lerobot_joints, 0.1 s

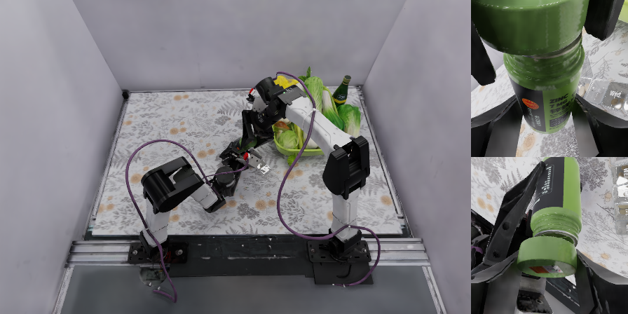R joints 31 113 109 -63 -27 21, 324 -13 182, 7 55 -83, 28 -81 -51, 49. L joints -53 113 35 81 -35 37, 354 29 113, 95 -31 4, -23 -78 -58, 49. Camera -197 11 943, 52 3 -85, 0 -100 -3
{"right_j1.pos": 30.6, "right_j2.pos": 113.3, "right_j3.pos": 108.8, "right_j4.pos": -62.6, "right_j5.pos": -26.5, "right_j6.pos": 21.4, "right_grip.pos": 52, "left_j1.pos": -53.0, "left_j2.pos": 112.9, "left_j3.pos": 34.6, "left_j4.pos": 80.7, "left_j5.pos": -34.5, "left_j6.pos": 36.6, "left_grip.pos": 53}

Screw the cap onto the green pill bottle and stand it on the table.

{"right_j1.pos": 31.2, "right_j2.pos": 114.8, "right_j3.pos": 106.7, "right_j4.pos": -58.9, "right_j5.pos": -25.8, "right_j6.pos": 22.8, "right_grip.pos": 8, "left_j1.pos": -53.0, "left_j2.pos": 112.6, "left_j3.pos": 34.2, "left_j4.pos": 82.1, "left_j5.pos": -33.5, "left_j6.pos": 36.4, "left_grip.pos": 7}
